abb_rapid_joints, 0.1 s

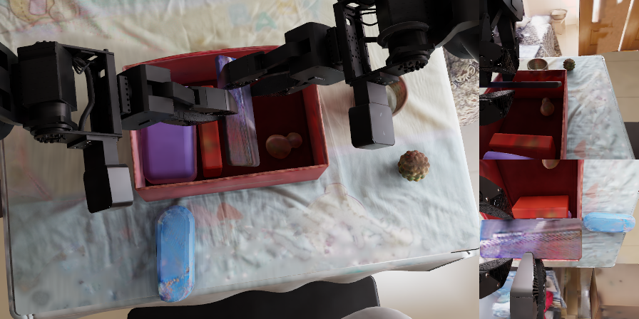R joints -55 -36 54 -77 31 -58 48, 455 -10 205, 2 72 -70, 2 70 72, 55. L joints -51 42 -53 -89 -27 -54 -52, 420 13 225, -1 -70 -71, 3 71 -70, 22. Camera 200 24 1014, 19 -3 -98, -14 -99 0
T_ROB_R: MoveAbsJ [-54.7,-35.7,53.9,-77.4,30.7,-58.1,47.6], vmax, fine, tool0;
T_ROB_R: g_MoveTo 54.8;
T_ROB_L: MoveAbsJ [-51.4,41.5,-52.5,-88.9,-26.5,-54.1,-51.9], vmax, fine, tool0;
T_ROB_L: g_MoveTo 21.8;

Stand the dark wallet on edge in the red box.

T_ROB_R: MoveAbsJ [-54.6,-35.7,53.8,-77.4,30.7,-58.1,47.7], vmax, fine, tool0;
T_ROB_R: g_MoveTo 42.2;
T_ROB_L: MoveAbsJ [-51.4,41.4,-52.7,-88.5,-26.2,-54.1,-52.5], vmax, fine, tool0;
T_ROB_L: g_MoveTo 0.0;
